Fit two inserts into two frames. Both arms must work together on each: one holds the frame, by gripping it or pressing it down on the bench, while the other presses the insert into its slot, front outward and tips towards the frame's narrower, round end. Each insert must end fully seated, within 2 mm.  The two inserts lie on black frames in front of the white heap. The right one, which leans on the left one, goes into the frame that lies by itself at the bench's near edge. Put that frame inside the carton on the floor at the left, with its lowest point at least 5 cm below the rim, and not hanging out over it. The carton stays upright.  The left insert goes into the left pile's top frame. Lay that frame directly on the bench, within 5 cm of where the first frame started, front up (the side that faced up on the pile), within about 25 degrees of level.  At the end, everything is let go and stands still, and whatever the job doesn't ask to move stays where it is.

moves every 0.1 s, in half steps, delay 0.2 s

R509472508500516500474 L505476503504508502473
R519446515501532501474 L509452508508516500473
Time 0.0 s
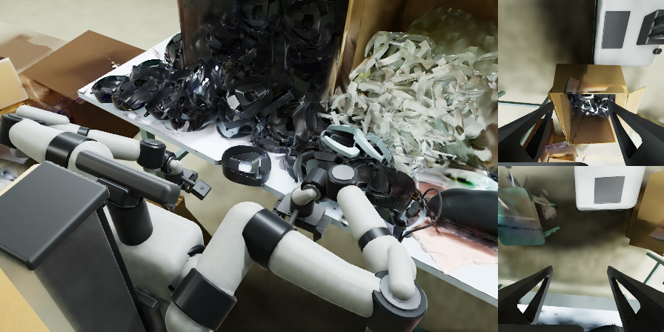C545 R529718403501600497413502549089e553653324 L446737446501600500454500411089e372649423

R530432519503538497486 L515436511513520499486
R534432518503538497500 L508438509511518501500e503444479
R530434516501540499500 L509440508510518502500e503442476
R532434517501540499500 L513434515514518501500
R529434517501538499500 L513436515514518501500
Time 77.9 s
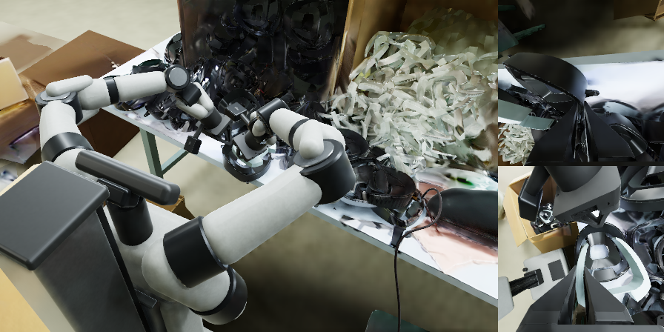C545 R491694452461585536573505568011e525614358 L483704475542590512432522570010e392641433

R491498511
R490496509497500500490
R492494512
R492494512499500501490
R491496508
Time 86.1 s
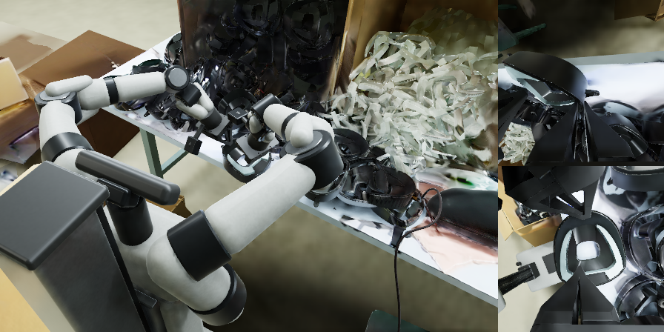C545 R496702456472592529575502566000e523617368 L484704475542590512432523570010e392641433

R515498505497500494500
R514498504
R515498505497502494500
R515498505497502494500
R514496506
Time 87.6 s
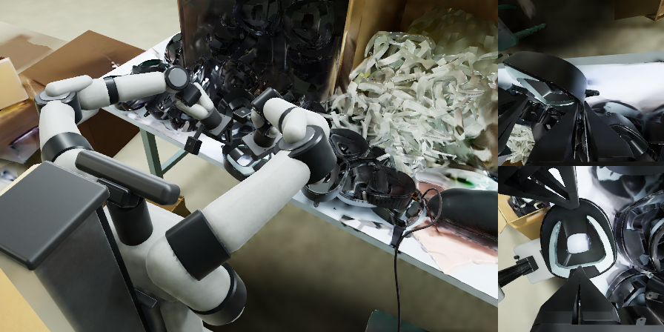C545 R502703457478595523575501566000e520617370 L484704475542590512432523570010e392641433

R507500505
R508500506
R507500505
R505500503
hold
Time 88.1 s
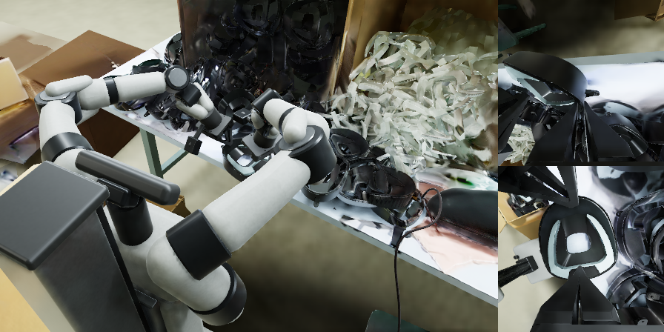C545 R502704457479595523575501566000e521618371 L484704475542590512432523570010e392641433

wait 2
R501504501
R503508500
R501510499
R500506500
R499504499
R497506500
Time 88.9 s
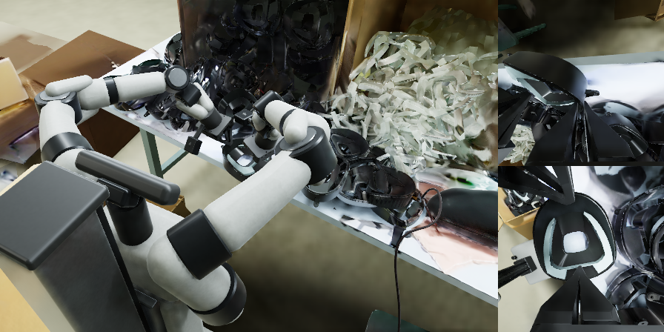C545 R503705458479595524576500565000e521618371 L484704475542590512432523570010e392641433

R499510499
R499510499
R499510499
R499512499
R496514498
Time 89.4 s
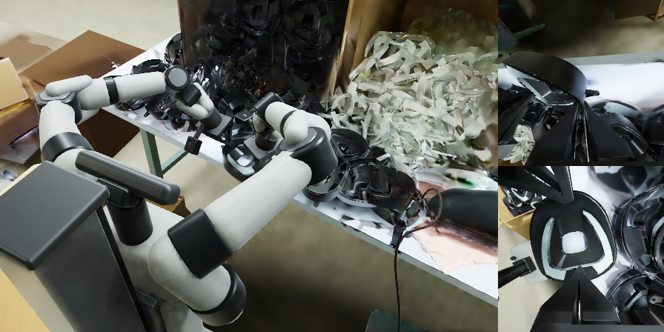C545 R503706458479595524576500565000e521619371 L484704475542590512432523570010e392641433

R496512498
R496514498
R497516497
R500500500
R500500500500500500500
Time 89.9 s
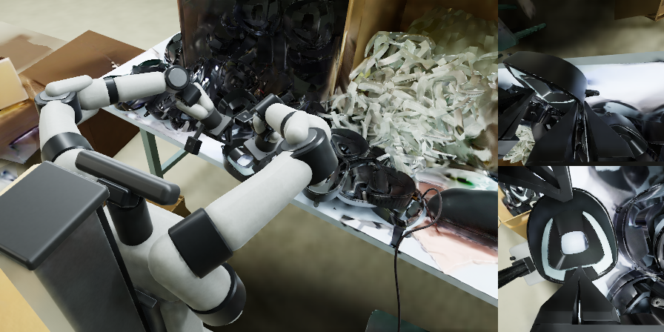C545 R503707458480595525576499565000e521619372 L484704475542590512432523570010e392641433

hold
hold
R503490497 L500500500500498500514
R507480493 L501500499500498500512
R509472492 L500500500500500500509
R512468489 L507488505
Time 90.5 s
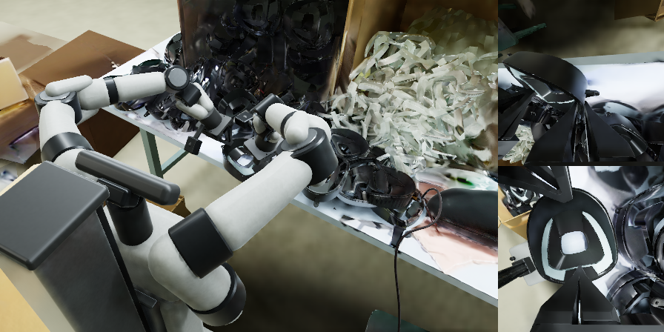C545 R503707458480595525576499565000e521619371 L483705475542590512432523570015e392641433

R508470488 L505488503
R506472489 L505488503
R509472486499500501536 L504494502
R511474482499500501536 L503494500
R512474481499500499527 L501496501
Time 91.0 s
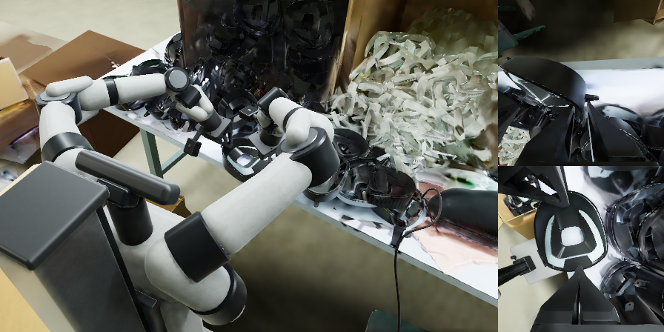C545 R506700457480595525576499565004e521616367 L483706474541590511432523569020e392641433

R512474481499500499507
R511476479
R514476480
R523460466 L489476497
R532442455 L478452493
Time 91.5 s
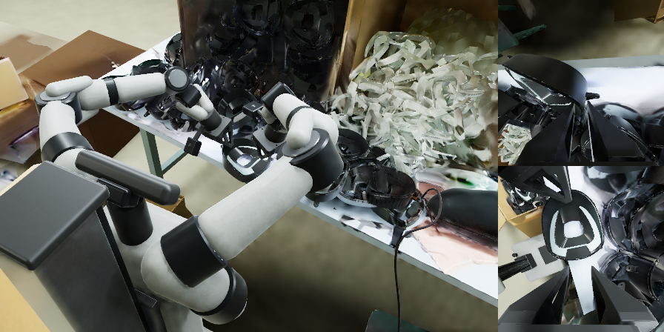C545 R509694453480595526576499565036e521612361 L483705474542590511432523570020e392640433

R541430453 L462426491
R541428453e504482432 L454416490
R523458469e507492459 L465438494
R506484489 L482468498
R493500495 L489490494
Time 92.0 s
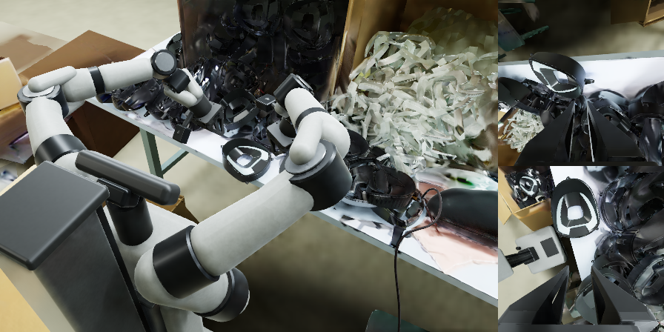C545 R518681443481595525576498565036e521608350 L477690473542590512432523570020e388633428

R492500497 L491492492
R493498498 L488490495
R495498497 L489492494
R495500497 L492494494
R496500498 L492494494
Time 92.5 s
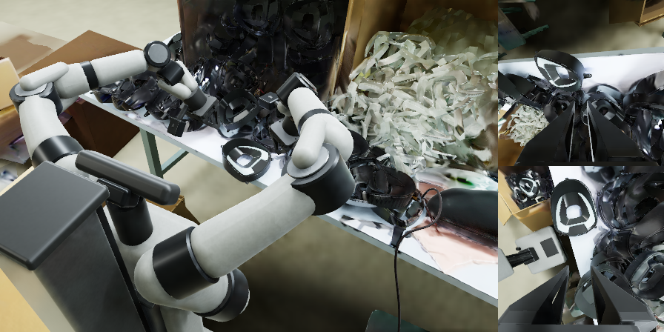C545 R519680442481595525576498565036e522608348 L475686473542590512432523570020e386631426

L490494495
L490496495
L492496497
L492494497
L492494497
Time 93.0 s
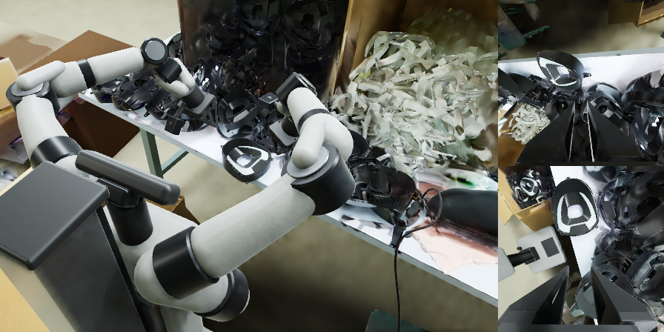C545 R518680442480595525576499565036e522608348 L473684472542590512432523570020e385630425

L492492497
L492492497
L492492497
L490494498
L492496500
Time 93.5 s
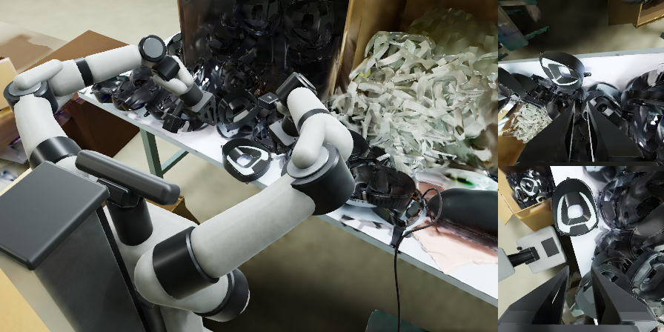C545 R518680442480595525576499565036e522608348 L473682471542590512432523570020e385629424

L494498500
hold
hold
hold
hold
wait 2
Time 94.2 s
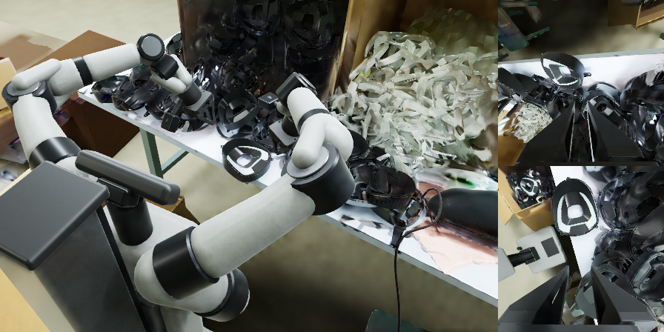C545 R518680442480595525576499565036e522608348 L472681471542590511432523570020e384628424

hold
hold
hold
hold
hold
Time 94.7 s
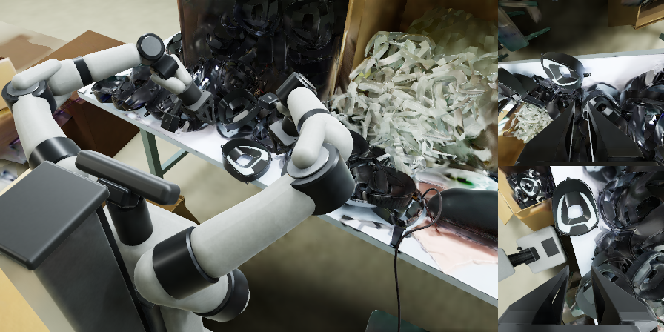C545 R518680442480595525576499565036e522608348 L472681471542590511432523570020e384628424

hold
hold
hold
hold
hold
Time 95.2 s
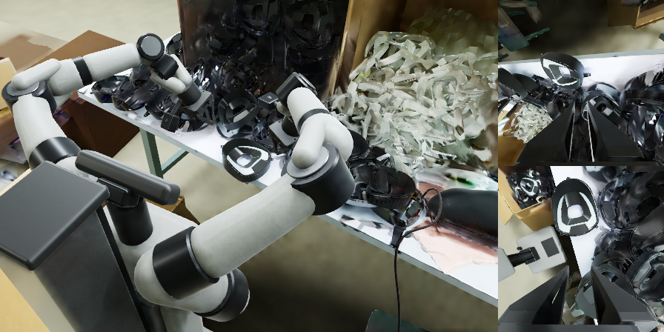C545 R518680442480595525576499565036e522608348 L472681471542590511432523570020e384628424

hold
hold
hold
hold
hold
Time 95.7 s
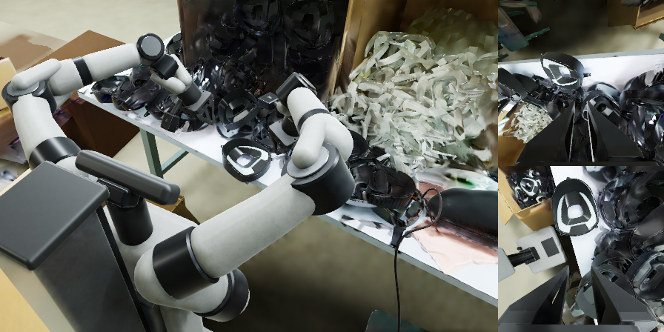C545 R518680442480595525576499565036e522608348 L472681471542590511432523570020e384628424

done
